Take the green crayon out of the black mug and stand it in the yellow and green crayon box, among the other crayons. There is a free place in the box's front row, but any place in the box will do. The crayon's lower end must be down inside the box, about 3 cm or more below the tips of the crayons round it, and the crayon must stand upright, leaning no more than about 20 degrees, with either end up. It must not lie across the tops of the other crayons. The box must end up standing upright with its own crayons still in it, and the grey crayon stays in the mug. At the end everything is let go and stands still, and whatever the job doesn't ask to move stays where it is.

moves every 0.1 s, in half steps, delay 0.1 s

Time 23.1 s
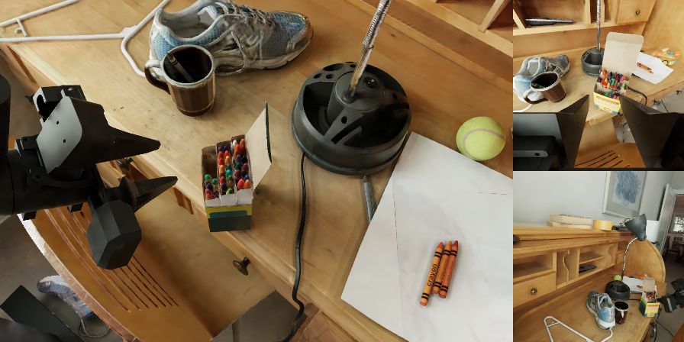C562 R478598309576549542548500412045

R492498497
R490496495498500504500
R490496495
R492496497497498503500
R493496495
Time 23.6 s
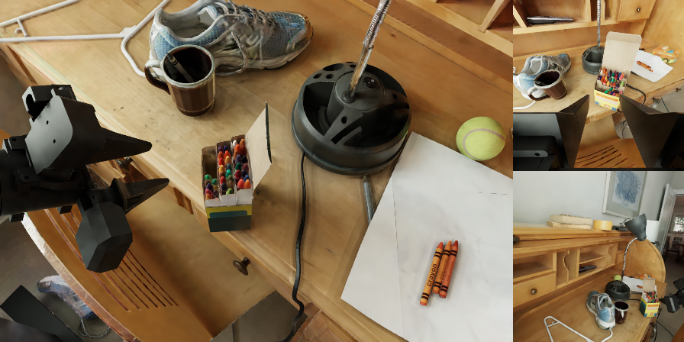C562 R476597308575551542549501413045

R493498498
R496500498
hold
hold
hold
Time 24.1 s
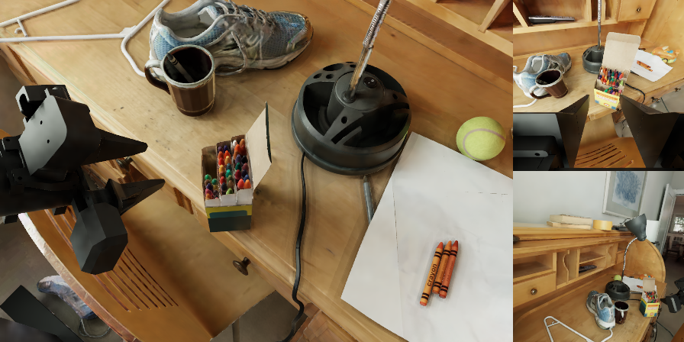C562 R475597307574552542549500413045

hold
hold
hold
hold
hold
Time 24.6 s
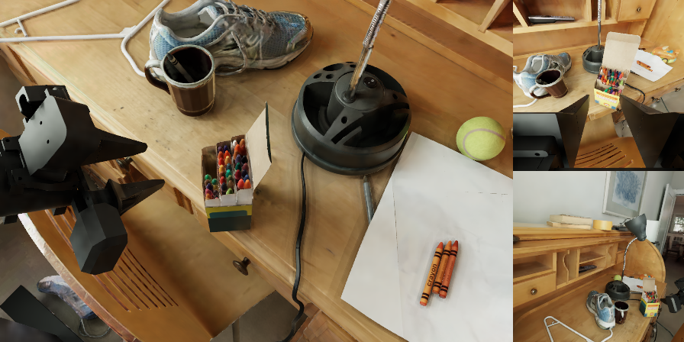C562 R475597307574552542549500413045

hold
hold
hold
hold
hold
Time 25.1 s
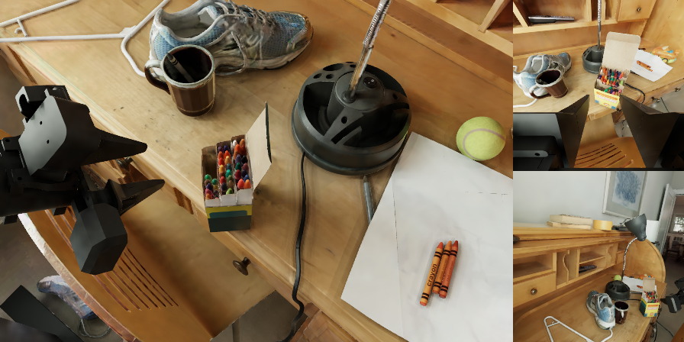C562 R475597307574552542549500413045

done
